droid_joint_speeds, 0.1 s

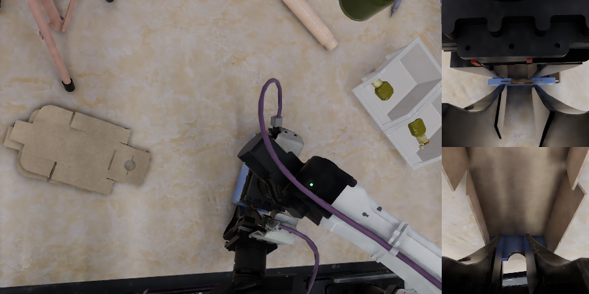R joints 45 116 83 -57 2 63, 234 -31 21, 0 -1 -100, -31 -95 1, 27. L joints -74 102 42 14 -46 -36, 206 -22 21, 82 -27 -51, -32 -95 -1, 33. Camera 302 199 703, 5 -24 -97, -1 -97 24

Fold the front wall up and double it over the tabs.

[-0.01, 0.00, 0.01, 0.00, 0.01, -0.01, 0.72, 0.00, 0.00, 0.00, 0.00, 0.01, 0.00, 0.63]
